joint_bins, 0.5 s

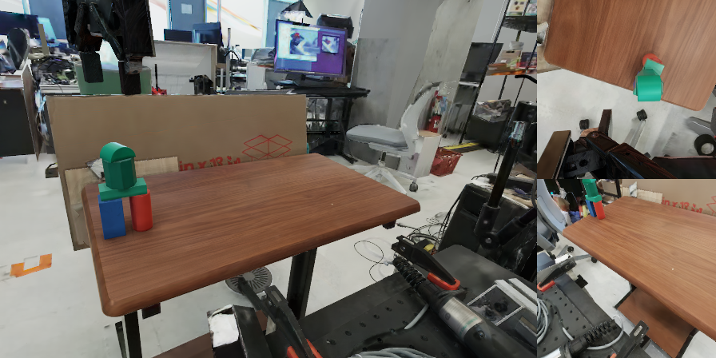R joints 3 18 26 -108 -12 125 -77, 562 276 208, 3 -2 -100, -93 -37 -2, 88. Camera 115 314 275, 77 -49 -40, -51 -86 8

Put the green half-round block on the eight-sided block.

126 127 129 127 129 129 126 255
